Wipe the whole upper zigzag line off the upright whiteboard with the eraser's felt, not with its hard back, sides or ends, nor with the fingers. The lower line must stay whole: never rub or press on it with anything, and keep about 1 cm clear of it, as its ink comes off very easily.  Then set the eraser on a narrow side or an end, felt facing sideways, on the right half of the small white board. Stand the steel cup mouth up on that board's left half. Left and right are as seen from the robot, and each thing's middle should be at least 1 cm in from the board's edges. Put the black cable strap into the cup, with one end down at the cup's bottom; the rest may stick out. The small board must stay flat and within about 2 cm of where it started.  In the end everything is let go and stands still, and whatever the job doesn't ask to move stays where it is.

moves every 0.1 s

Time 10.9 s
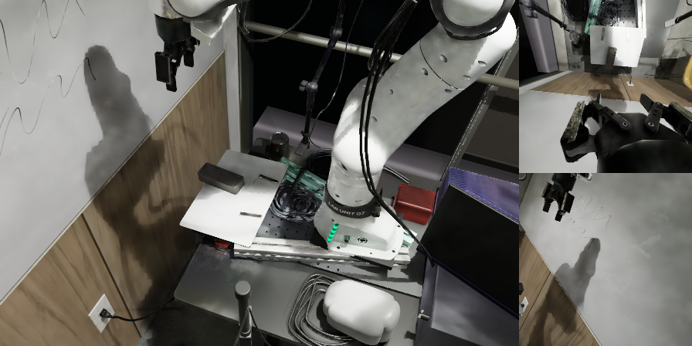C548 R459638445495600506469504405088e576559402

R504515500498501496500
R508529500496502492500
R511542500494504488500
R509536500495504490500
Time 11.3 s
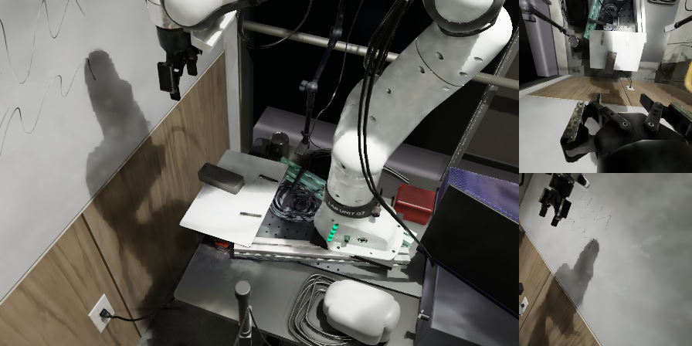C548 R461646445501600503468504405088e573558403

R510537501494505489500
R510538500494505489500
R512542500493506487500
R510533500494505490500
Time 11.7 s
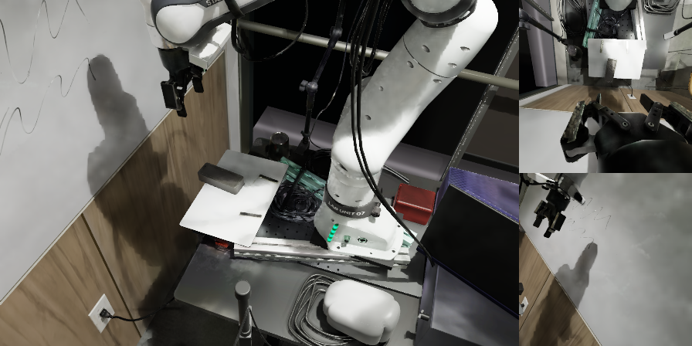C548 R464657445512599499466503406088e565557406

R511535500494506489500
R511536499493506488500
R513541499493507487500
R510532499494506489500
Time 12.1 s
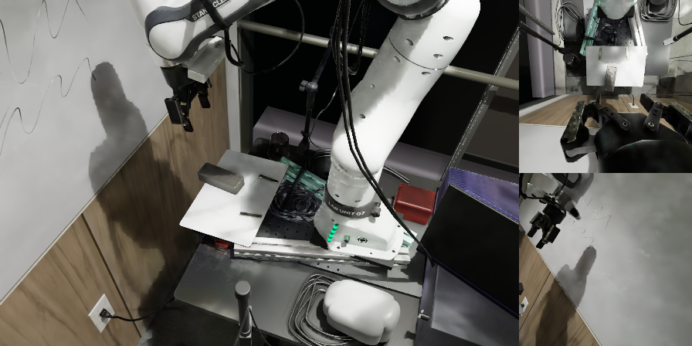C548 R467669445522597493463502407088e556556410

R510534499494506489500
R509535500493506488500
R509539500493506487500
R506531501494506489500
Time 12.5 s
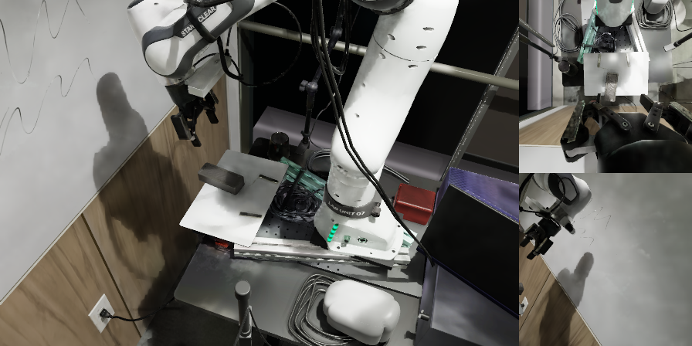C548 R472681444533594487460501408088e546557414

R505533502494506489500
R504534502494506488500
R505537502494507487500
R503531502495506489500
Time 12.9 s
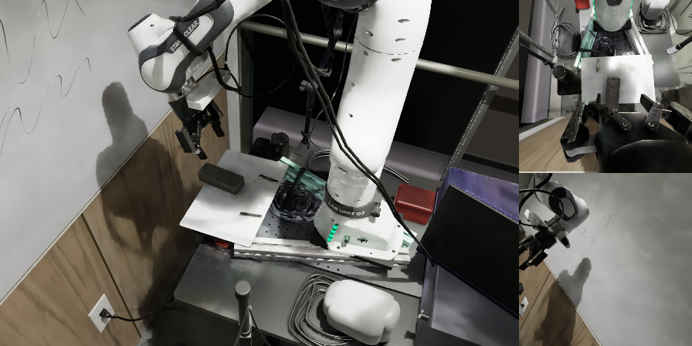C548 R475692444542589481457500410088e536559419

R502528502495506490500
R500523502496505491500
R500519502496505492500
R500516502497505493500
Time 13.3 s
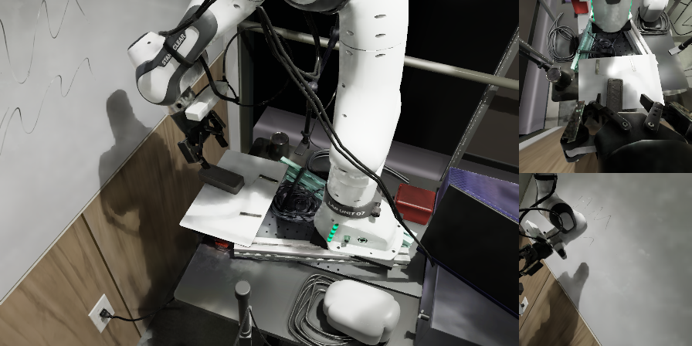C548 R477700444548585476455500411088e527563423

R500512501497505493500
R499509501497504494500
R499506501497504495500
R499505501498504495500
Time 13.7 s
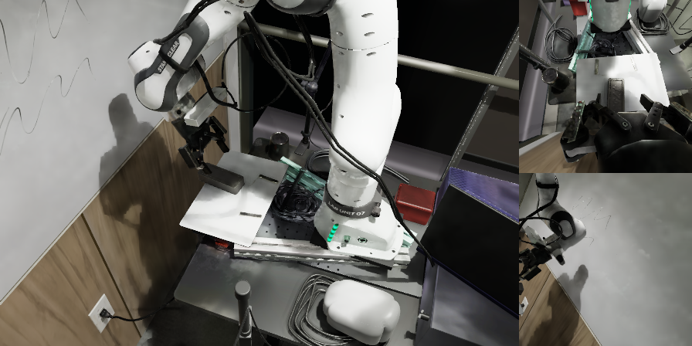C548 R477705444551582474454500411088e522565425

R500504501498504495500
R500504501498504495500
R500502501498503495500
R499499501498503496500
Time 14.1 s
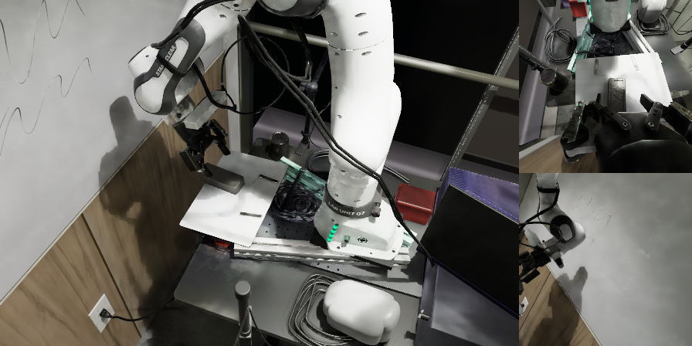C548 R478707444553581473453501412088e519567426

R498497501499503497500
R498495502499503498500
R498495501499503498500
R498495501499503498500
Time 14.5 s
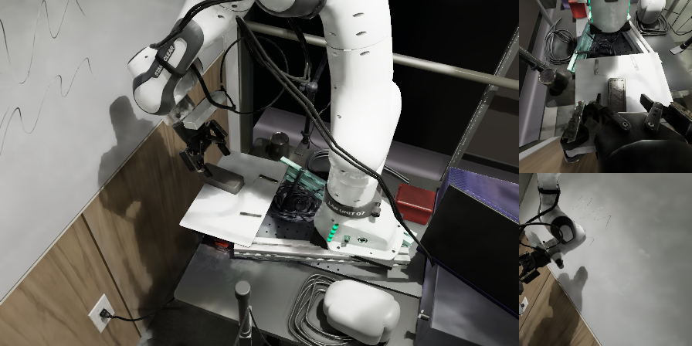C548 R478707444553580472453501412088e519568427

R498496501499503498500
R499498501
hold
hold
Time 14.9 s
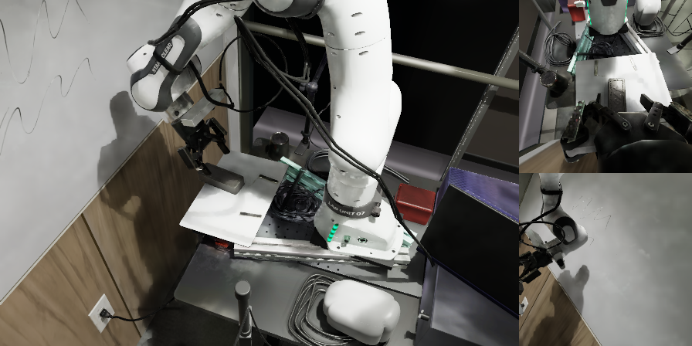C548 R477706444554579470451501413088e518568427

hold
hold
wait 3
R501514499500500500491
R503529499500500500491
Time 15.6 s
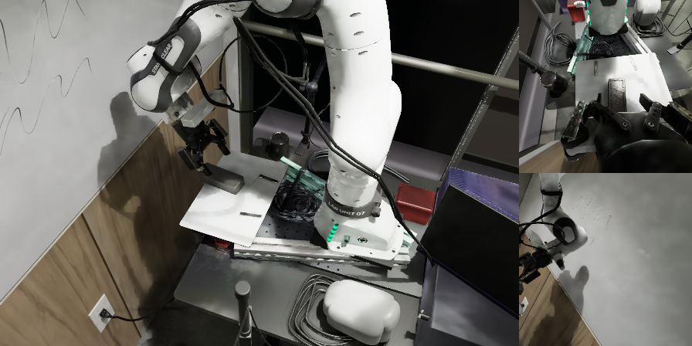C548 R478707444554578470451501413083e517569428

R503530499501500501494
R501532500
R501529500
R500522500
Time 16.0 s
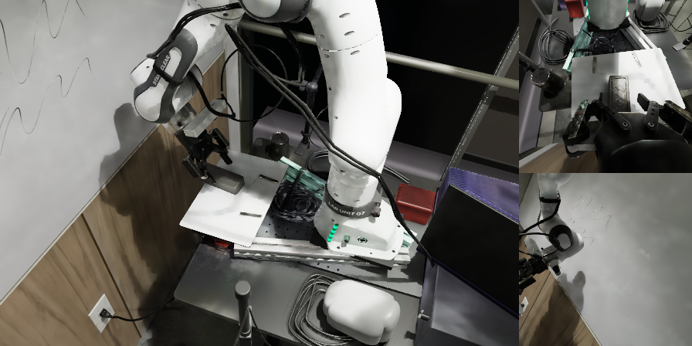C548 R479715444555578470451501413079e513571429

R500517500
R499511500501500502487
R498508501501500502487
R498506501501500503490
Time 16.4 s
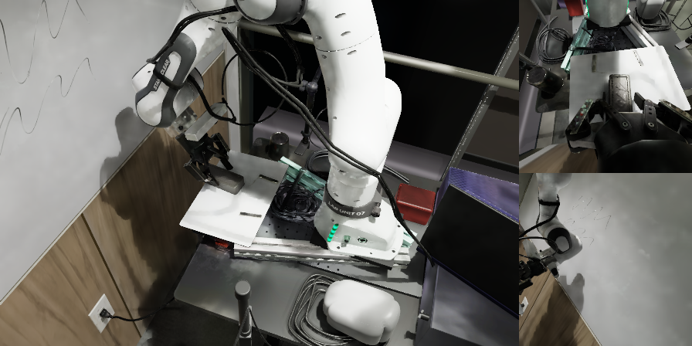C548 R479717443556577469450501413067e512573430

R497505501501500503500
R497505501501500503500
R497505502501500503500
R499505501
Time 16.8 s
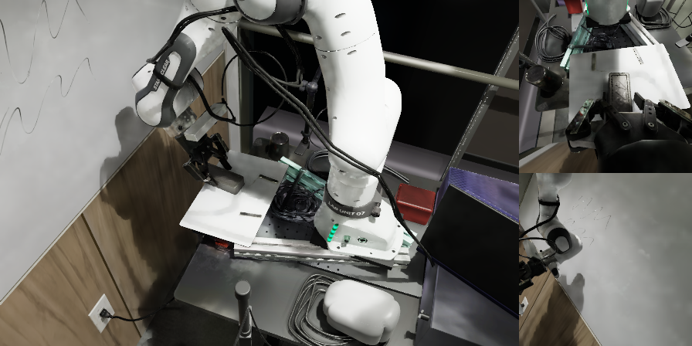C548 R478718444554578470450501413066e512573430

R501504500
R502502499
R503501499
R502500499500500500460
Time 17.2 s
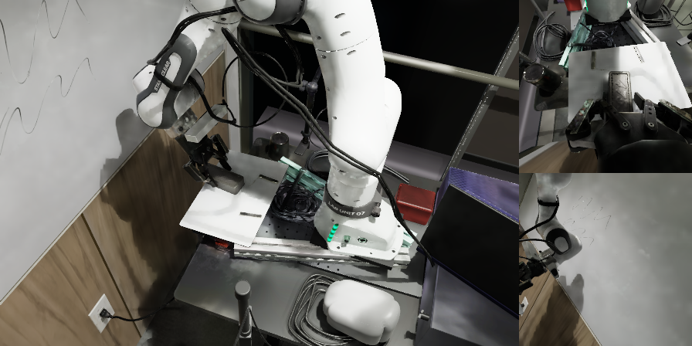C548 R478719444554579470450501413065e512573430

R502499500500500500460
R501499500500500500460
R500498500500500500460
R500498500500500500460
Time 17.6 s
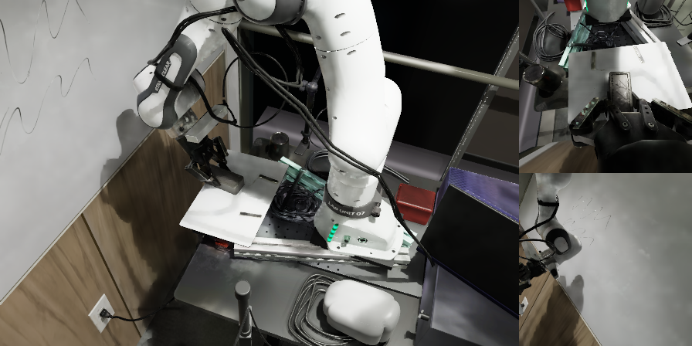C548 R478719444554579470450501413049e512573430

R500498500500500500460
R500498500500500500460
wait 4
R498476501502499504490
R496453502503499507490
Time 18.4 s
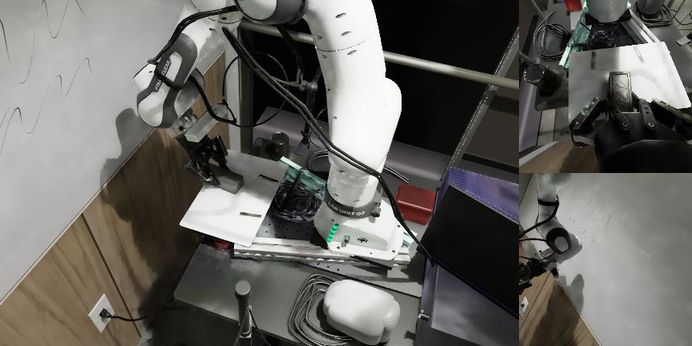C548 R478717444553580471450501413049e514571429

R492435503507499514490
R492423503509498519490
R493423503511498523490
R494429503513497525490
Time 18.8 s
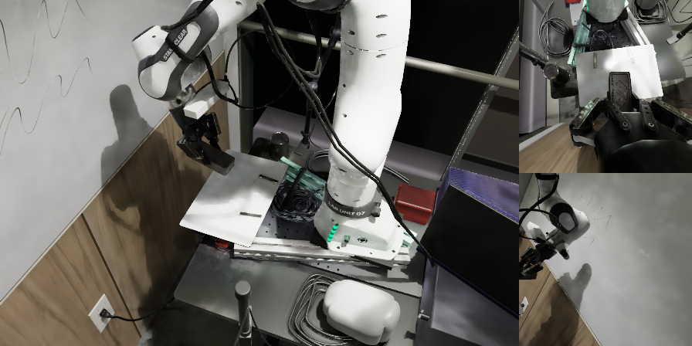C548 R472697447537590477450499413049e531562421

R491437505514497525490
R487442506514496525490
R480444510514496525490
R473444512514496525490
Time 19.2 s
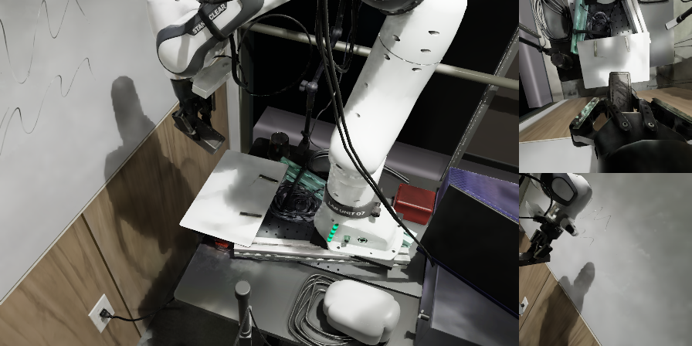C548 R466679450512599489451497413049e553556412

R467442515514495524490
R462441517514495523490
R458442519514495523490
R455445520514495522490
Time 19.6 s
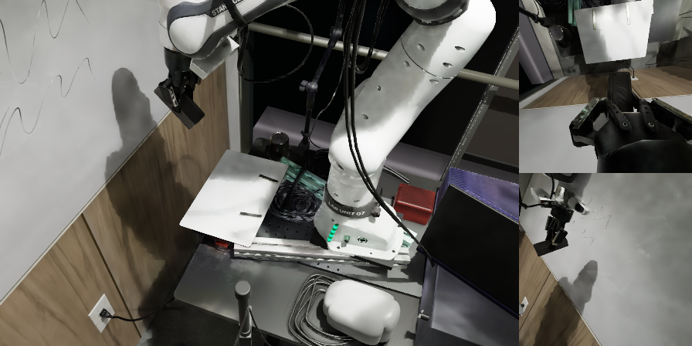C548 R454661456486599502453495412049e566557406

R454447521514495522490
R452448521514495522490
R451448521514495522490
R450448520514495522490
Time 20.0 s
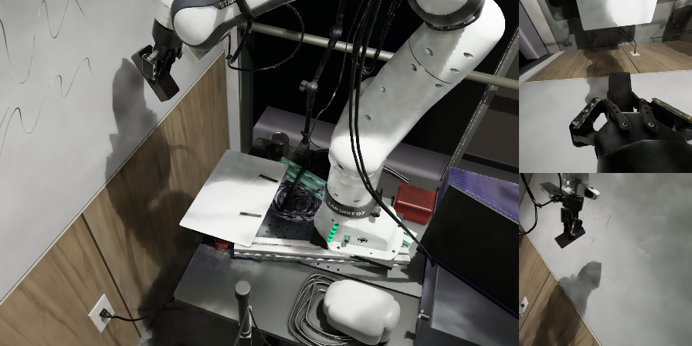C548 R441645463462591515455496411049e570558404

R449448520514495522490
R449448520514495522490
R448447521514496522490
R446448522513496522490
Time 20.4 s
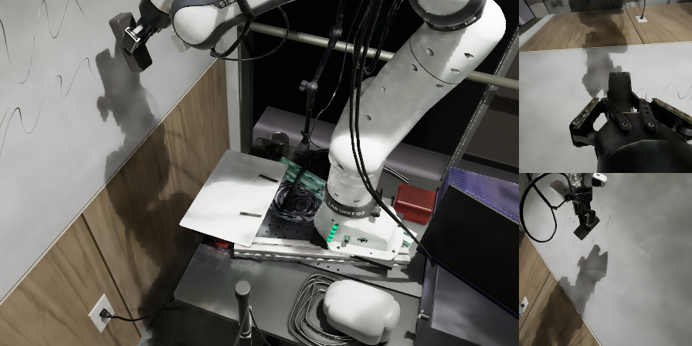C548 R429628469440576526457497410049e570558405

R444450523513495522490
R441451524513495521490
R453469517510496514490
R466485511506497507490
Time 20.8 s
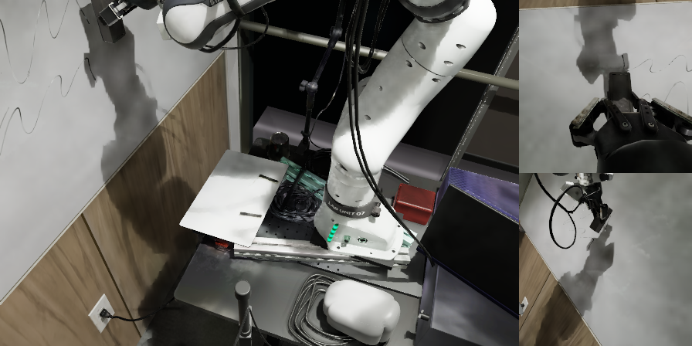C548 R418614475425558532459498409049e565557408

R476496505503497502490
R482499502502497500490
R485499501502497499490
R486499501502498499490
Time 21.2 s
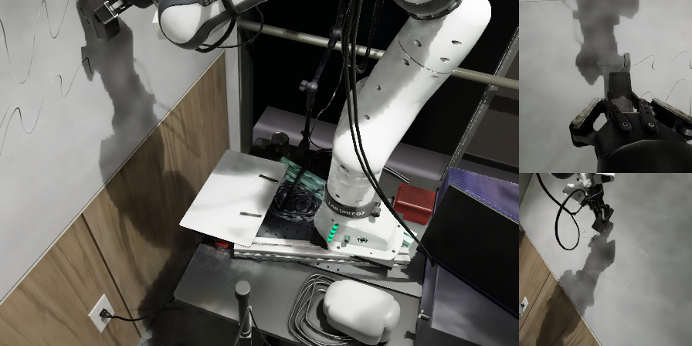C548 R415613475424556532460499408049e563557409

R487501501
R490502501
R494502500
R497501500
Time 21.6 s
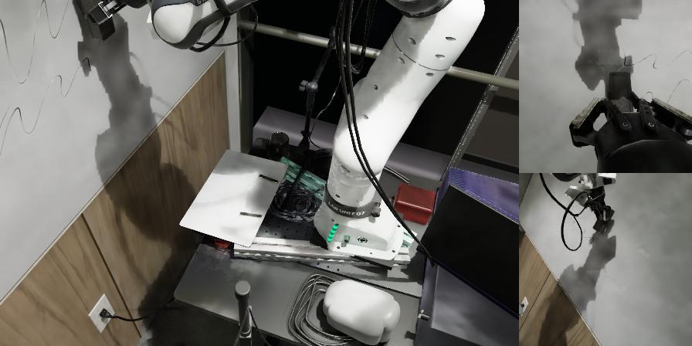C548 R412614476424557532461500408049e560556410

R500499499
R502499499
R503499498
R503499498
R503499498
R503499499
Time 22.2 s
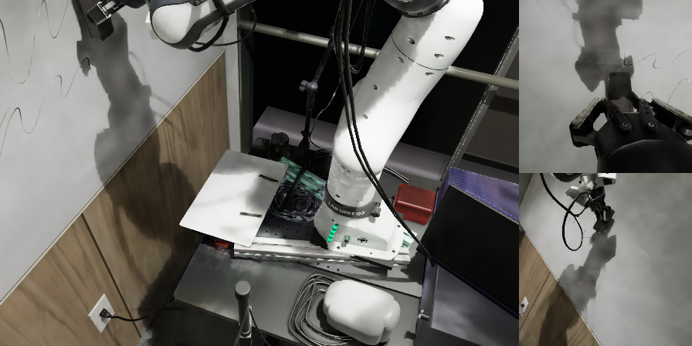C548 R412614476424557532461500408049e560556411

R503499500
R504499500
R504500500
R503501500
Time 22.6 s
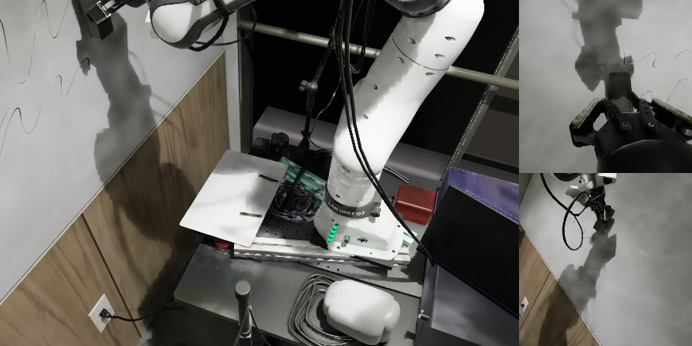C548 R412613476424556532461500408049e560556410

R503502500
R503503500
R503503499
R502502499
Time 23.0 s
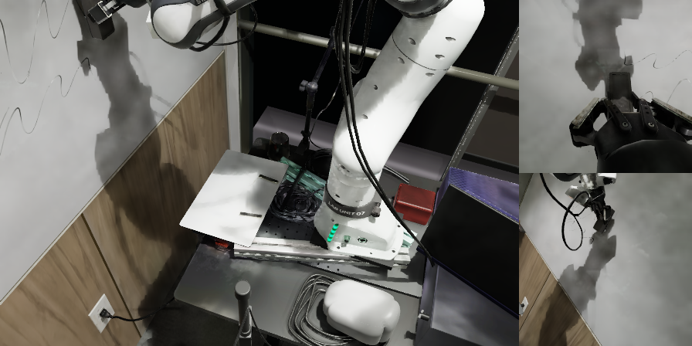C548 R412614476424557532461500408049e560556410

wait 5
R493500503
R489500505
R485500507
R481501508
R480500509
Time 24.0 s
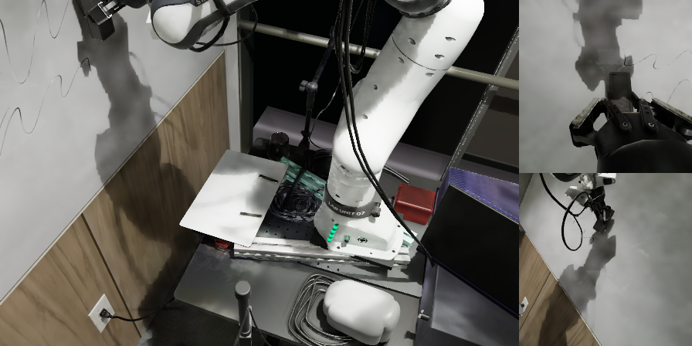C548 R412614476424557532461500408049e560556410

R479500509
R478499509
R479499509
R480499508
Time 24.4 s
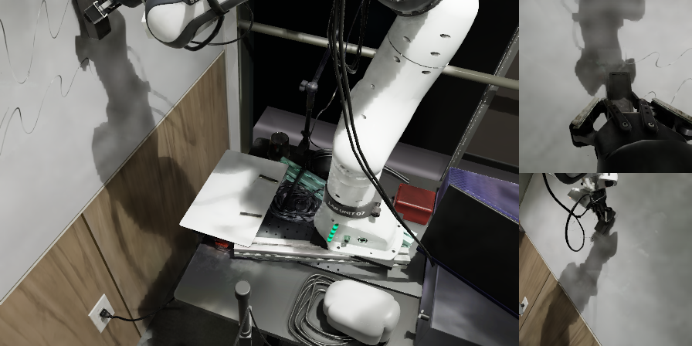C548 R409614477424557532461500408049e557556411

R480499508
R482499507
R484499506
R486499505
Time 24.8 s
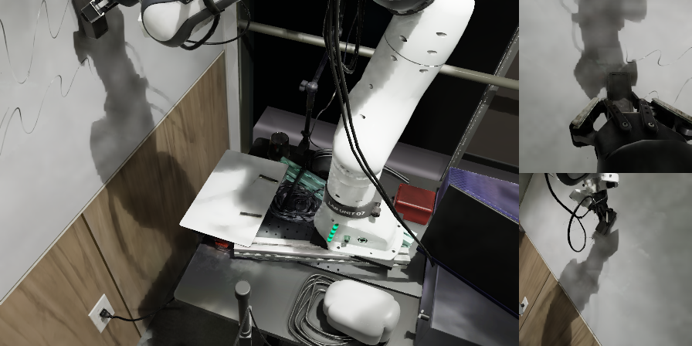C548 R408614478424557532460500408049e555556412

R488499504
R489500503
R492500502
R496500502
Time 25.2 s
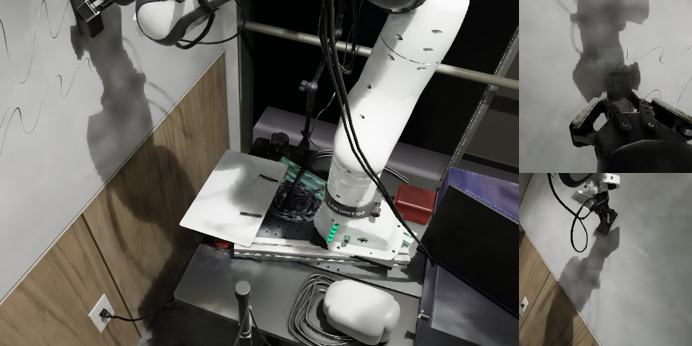C548 R405614479424557532461499408049e553556413

R498500501
R498500501
R498500501
R498500501
R498500501
R498500501
R498500501
R498500501
R498500501
R498500501
R496500496
R494500492
R492500488
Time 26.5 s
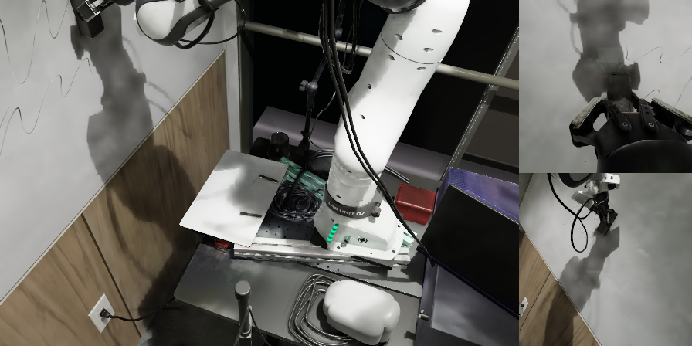C548 R405614479424557532461499408049e553556413

R489500483
R484500470
R479501457
R478501457
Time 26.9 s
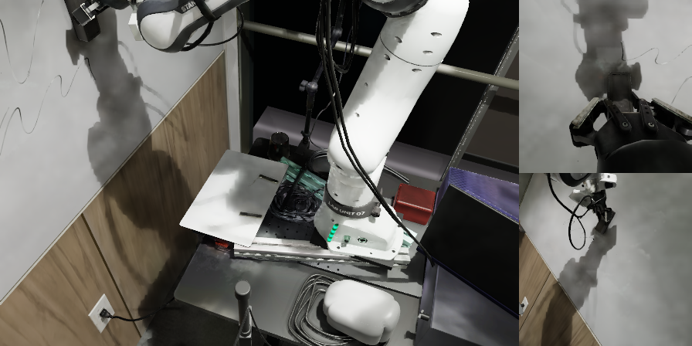C548 R403614474425557533460501408049e552556411

R476500451
R474499448
R478498458
R479498460
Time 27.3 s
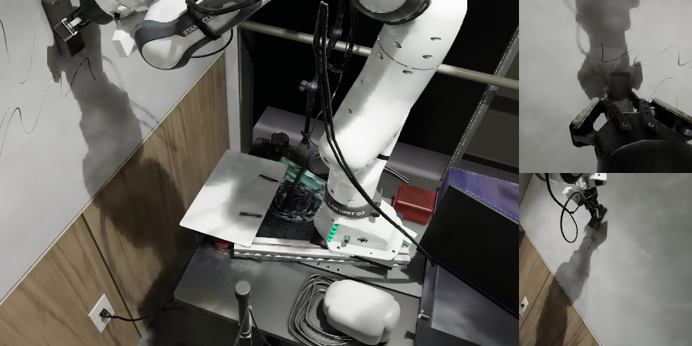C548 R398615462424557532461500408049e550557407

R479497460
R481496464
R479496460
R478495457
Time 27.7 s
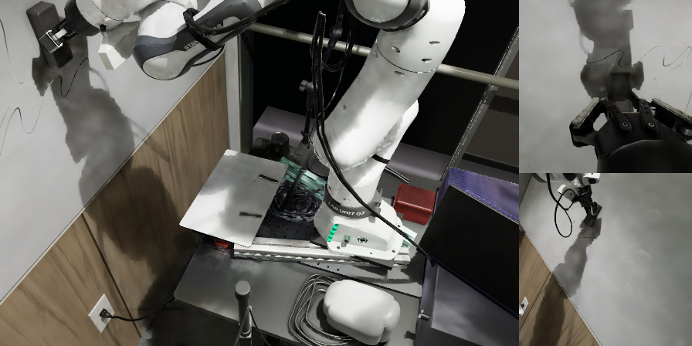C548 R393616450424557531461499408049e547557403

R480495463
R479495461
R479496460
R482496466
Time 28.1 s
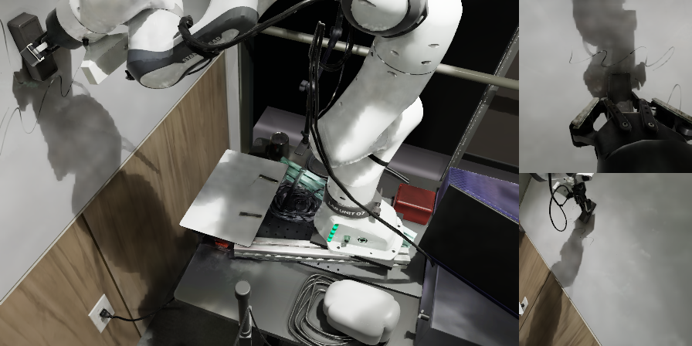C548 R389616438424557531461499408049e545557400

R483490470
R486484477
R488481480
R488479480
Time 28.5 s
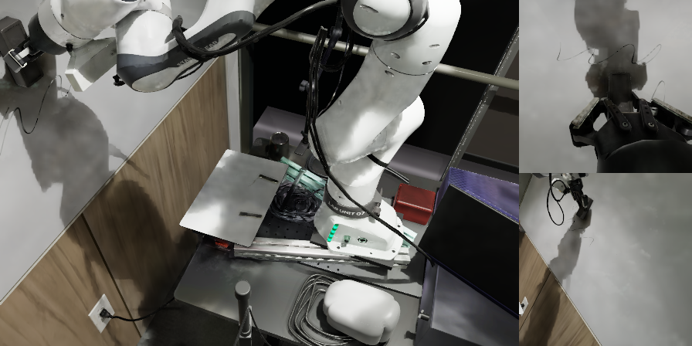C548 R385613431424558531461499408049e544558399

R484483471
R480488462
R481492464
R482499466
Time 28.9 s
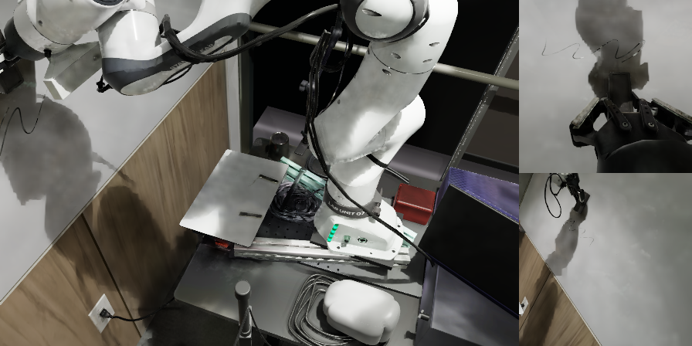C548 R381609419423557530462498407049e543558398

R484504472
R485506474
R489505483
R490504487
